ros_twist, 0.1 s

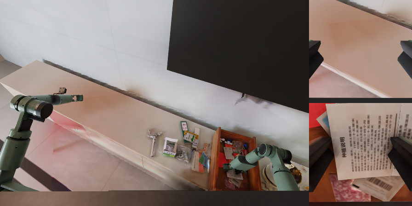R 381 -490 37, 1 5 -100, -18 -98 -5, 58. L 670 439 391, 72 -2 -69, 0 -100 2, 75. Base. Camera 103 0 1000, 66 -1 -75, -1 -100 1

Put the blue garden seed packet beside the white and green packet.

right_twist: {linear: {x: -0.003, y: 0.010, z: 0.004}, angular: {x: -0.01, y: -0.04, z: -0.01}}
right_gripper: {position: 0.057}
left_twist: {linear: {x: 0.000, y: 0.000, z: 0.000}, angular: {x: 0.00, y: 0.00, z: 0.00}}
left_gripper: {position: 0.075}
cmd_vel: {linear: {x: 0.000, y: 0.000}, angular: {z: 0.00}}
